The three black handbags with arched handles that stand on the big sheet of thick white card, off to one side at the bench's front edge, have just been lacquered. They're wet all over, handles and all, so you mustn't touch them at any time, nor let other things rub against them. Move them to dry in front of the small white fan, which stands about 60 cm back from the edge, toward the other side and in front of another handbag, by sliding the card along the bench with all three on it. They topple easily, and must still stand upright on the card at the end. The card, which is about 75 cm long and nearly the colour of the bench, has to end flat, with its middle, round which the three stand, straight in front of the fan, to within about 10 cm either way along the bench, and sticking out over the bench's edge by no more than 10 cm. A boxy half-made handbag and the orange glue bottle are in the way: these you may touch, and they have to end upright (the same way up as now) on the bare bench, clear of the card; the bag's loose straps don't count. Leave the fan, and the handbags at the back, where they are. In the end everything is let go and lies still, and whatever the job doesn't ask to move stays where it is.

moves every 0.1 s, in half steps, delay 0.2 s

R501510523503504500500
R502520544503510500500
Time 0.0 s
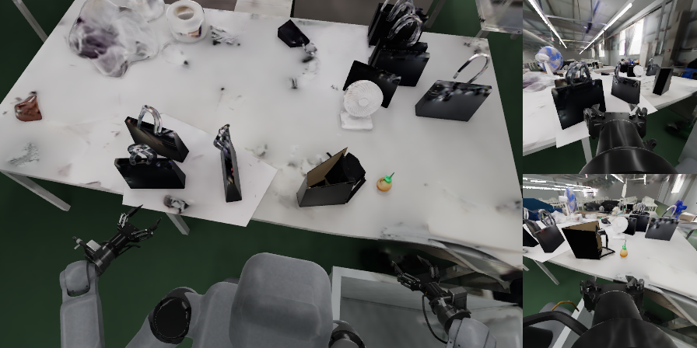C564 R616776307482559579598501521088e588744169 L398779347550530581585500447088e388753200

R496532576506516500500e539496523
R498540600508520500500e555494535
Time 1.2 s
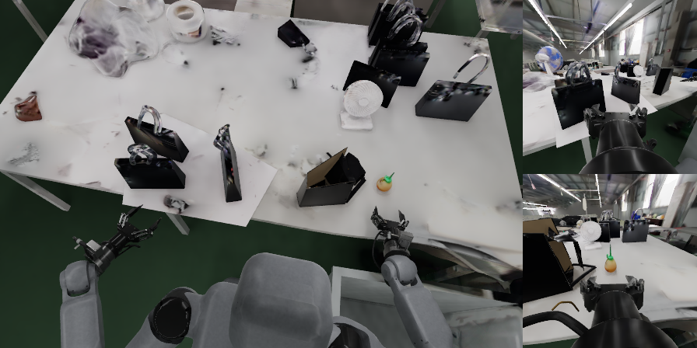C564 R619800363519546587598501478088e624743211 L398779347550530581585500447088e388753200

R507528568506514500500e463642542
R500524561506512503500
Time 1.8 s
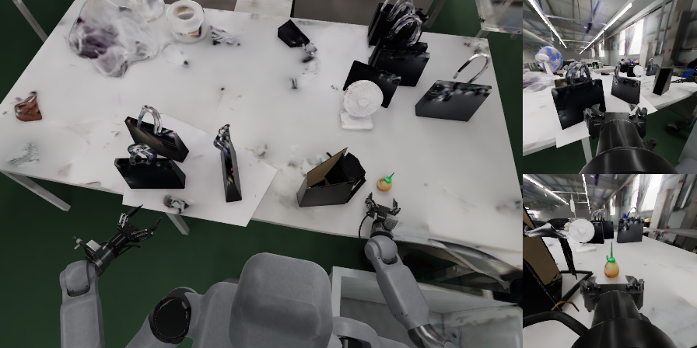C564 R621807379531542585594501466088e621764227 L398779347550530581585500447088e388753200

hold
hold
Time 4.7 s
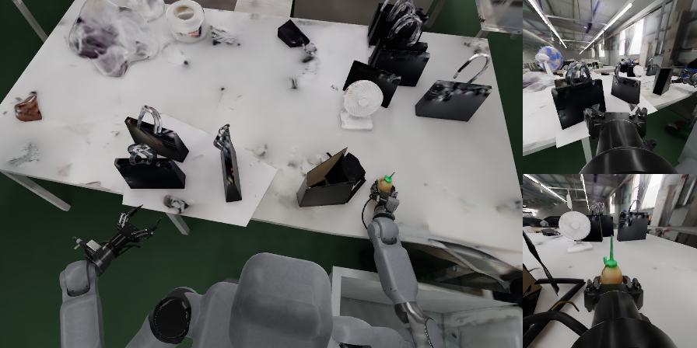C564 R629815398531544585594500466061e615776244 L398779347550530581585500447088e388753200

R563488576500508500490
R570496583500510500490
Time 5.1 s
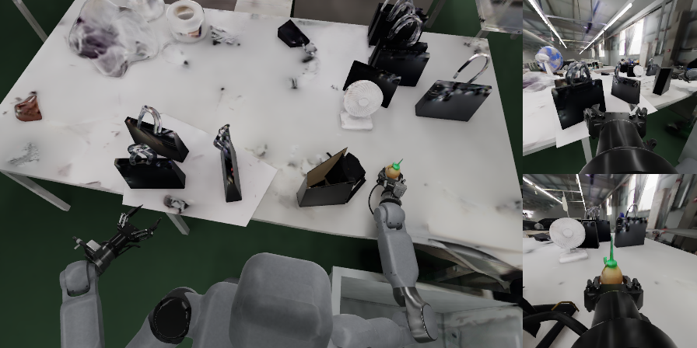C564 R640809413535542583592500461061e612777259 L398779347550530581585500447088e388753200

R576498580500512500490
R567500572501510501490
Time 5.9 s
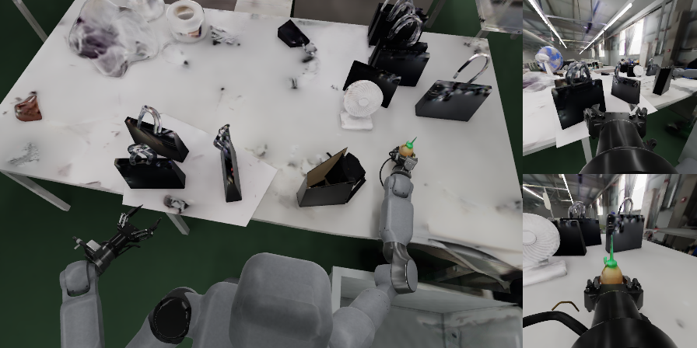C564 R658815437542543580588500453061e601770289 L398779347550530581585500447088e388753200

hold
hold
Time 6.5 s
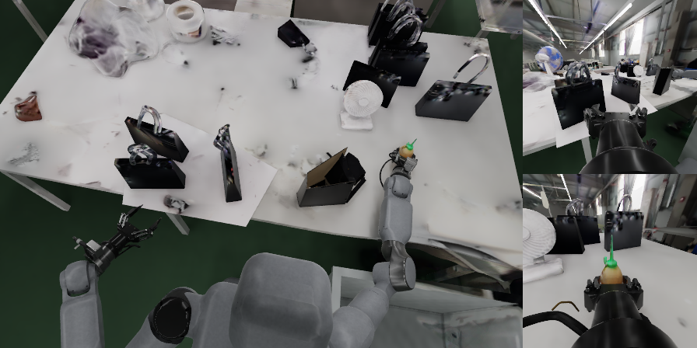C564 R659816437543542580588500453062e601770290 L398779347550530581585500447088e388753200

R500498497500500500507
R490486479
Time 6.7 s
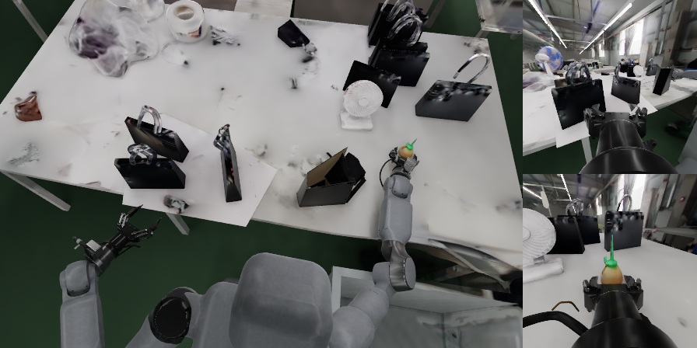C564 R659816437543542580588500453080e601770290 L398779347550530581585500447088e388753200

R482476458
R464454433500494500500
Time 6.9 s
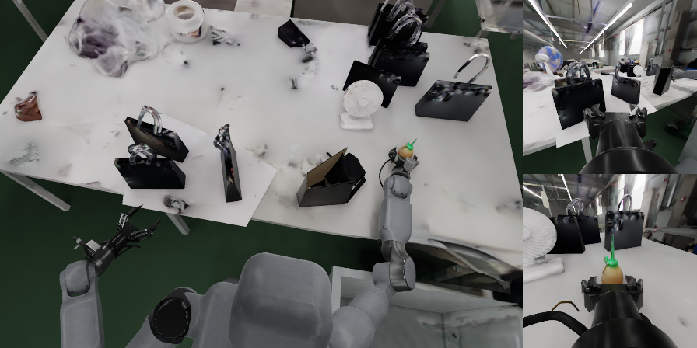C564 R658816435543543580588500453083e602771287 L398779347550530581585500447088e388753200

R446434418499488501500
R443412415493474499500
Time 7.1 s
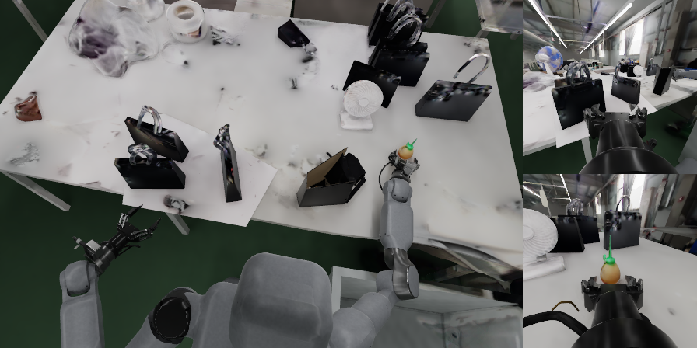C564 R655814428542544579588500453083e606773278 L398779347550530581585500447088e388753200

R439404422487460499500
R450398425486456500500
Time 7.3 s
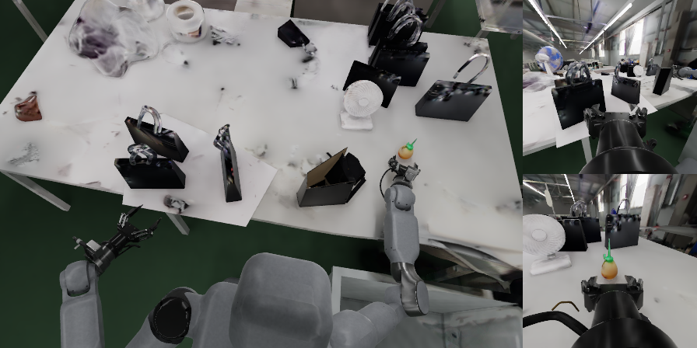C564 R649807419535548581592499461083e613771267 L398779347550530581585500447088e388753200

R450402425483456500500
R451406423482456499500e562376432
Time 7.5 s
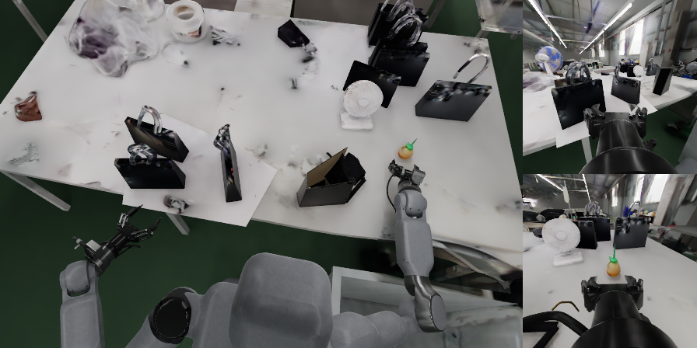C564 R644798410521553582597498477083e620764258 L398779347550530581585500447088e388753200

R453406425483456498500e557346441
R454420429483458495500
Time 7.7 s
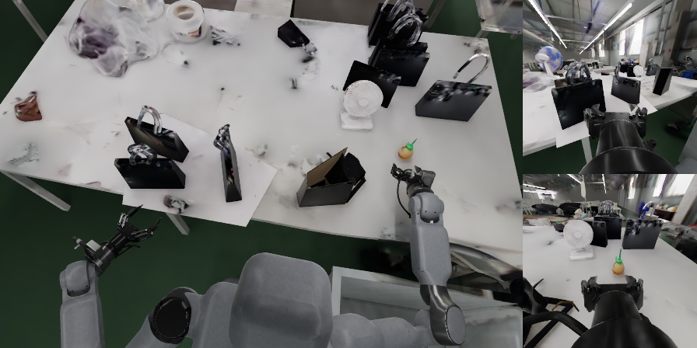C564 R640791404510557581599498489083e625756252 L398779347550530581585500447088e388753200

R449428435484456496500
R443436443484456496500
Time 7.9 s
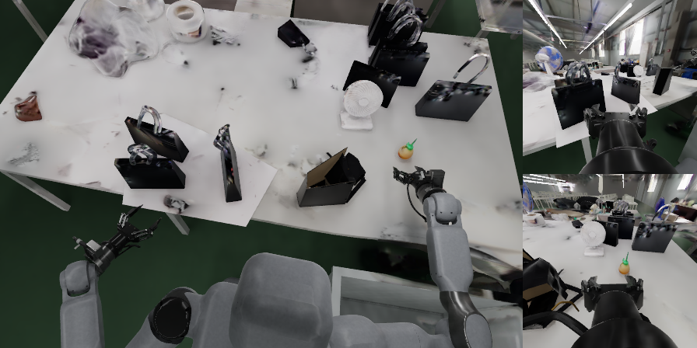C564 R633780395495563577600497509083e631738246 L398779347550530581585500447088e388753200

R448440450486458495500
R442448459488456492500
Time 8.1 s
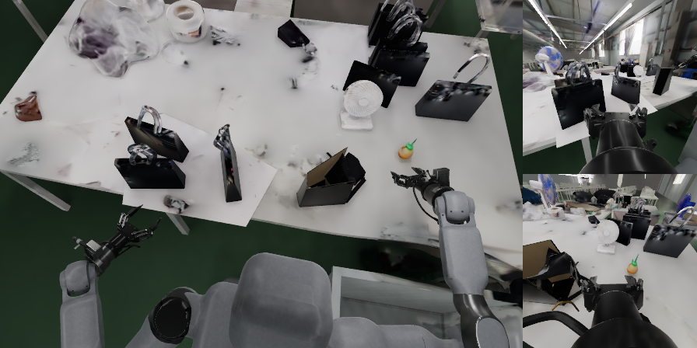C564 R626774388482568571596497527083e632728245 L398779347550530581585500447088e388753200

R441450466490456493500
R430462475490454493500
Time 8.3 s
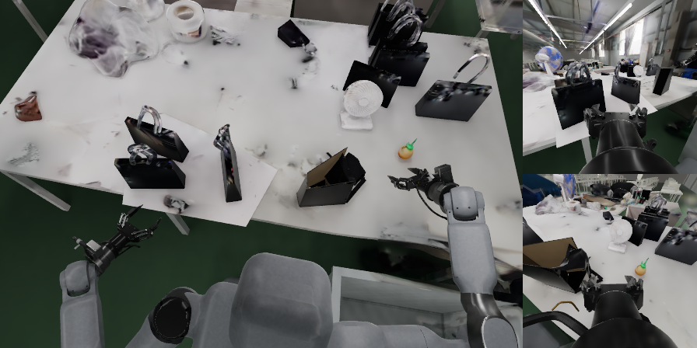C564 R620769383473572564590496543083e632723246 L398779347550530581585500447088e388753200

R429466479491456492500
R426472482491456492500
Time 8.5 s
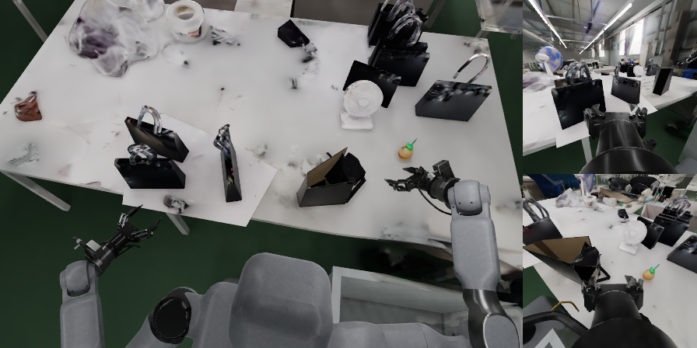C564 R612765380464576555581496558083e632721249 L398779347550530581585500447088e388753200

R425476486494454492500
R423480491494454492500
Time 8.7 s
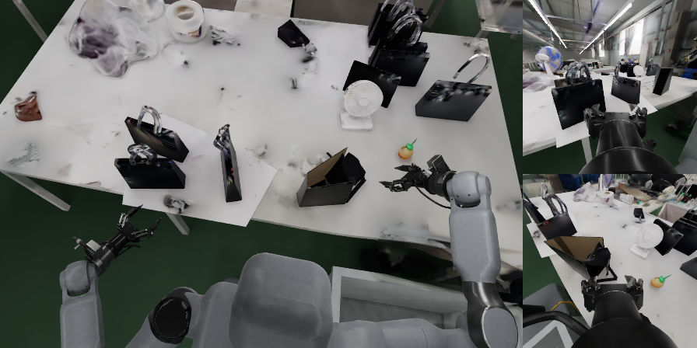C564 R606764378460578548573496568083e632720253 L398779347550530581585500447088e388753200

R423484491493454490500
R422484492494454489500
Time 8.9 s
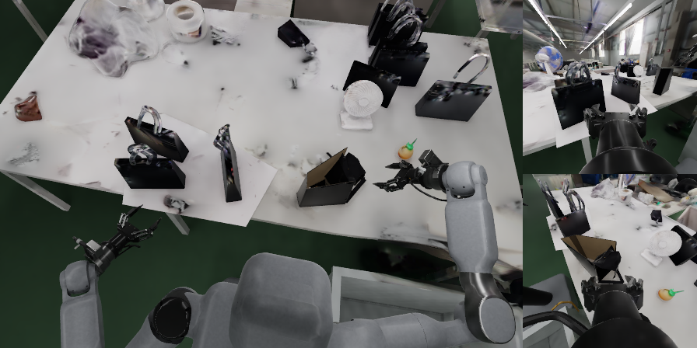C564 R596761376453581536557496582083e630718260 L398779347550530581585500447088e388753200

R422484492496454490500
R422484492494454492500e466420559
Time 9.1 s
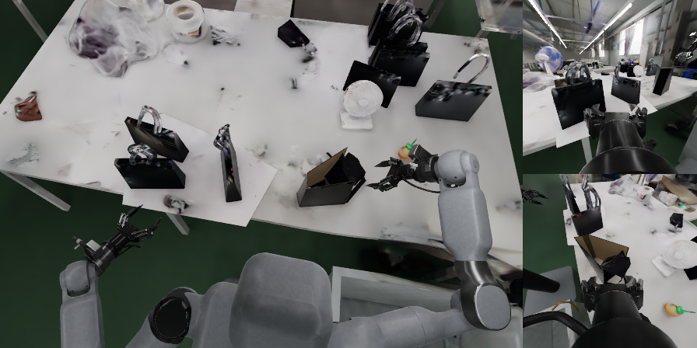C564 R588760374451584525541497591083e628715267 L398779347550530581585500447088e388753200

R423484491493456490500
R435496490495456487500
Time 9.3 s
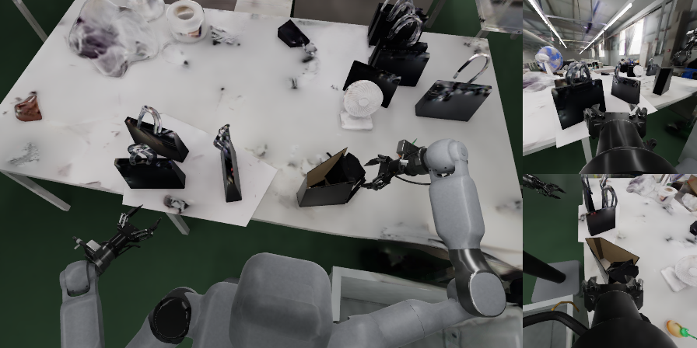C564 R578758373449585514524498597083e625708274 L398779347550530581585500447088e388753200

R436506489497454489500
R447518489497462492500
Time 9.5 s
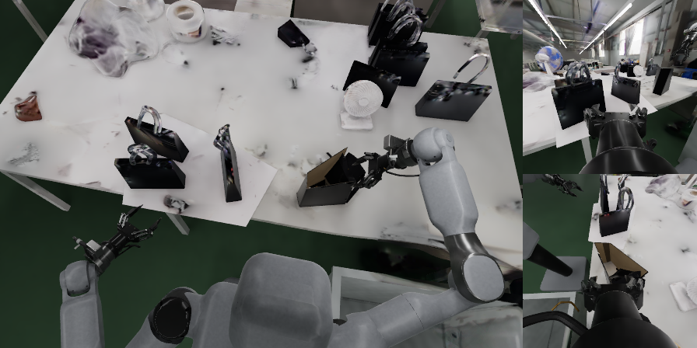C564 R570757372451587505507499600083e619698280 L398779347550530581585500447088e388753200

R457518490498468493500
R473518491498476496500
